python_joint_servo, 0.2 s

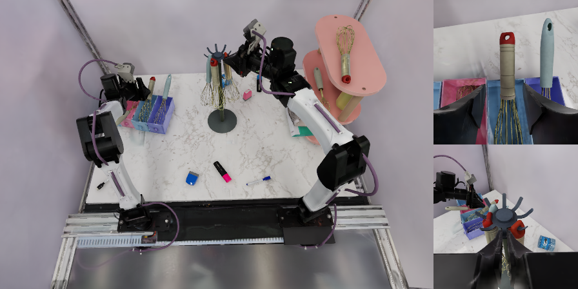R joints 23 95 93 0 -28 -1, 437 -30 405, 62 78 -2, 78 -62 -2, 6. L joints 13 119 82 10 31 6, 565 352 128, 86 -32 -40, -29 -95 14, 53. Camera -182 3 956, 48 2 -88, -2 -100 -3
right.servo_j([0.397, 1.651, 1.618, -0.004, -0.485, -0.012])
right.gripper.move(0.006)
left.servo_j([0.231, 2.069, 1.426, 0.169, 0.538, 0.107])
left.gripper.move(0.053)

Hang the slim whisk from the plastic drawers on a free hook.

right.servo_j([0.498, 1.604, 1.573, -0.007, -0.174, -0.006])
right.gripper.move(0.003)
left.servo_j([0.240, 2.076, 1.458, 0.129, 0.577, 0.134])
left.gripper.move(0.054)
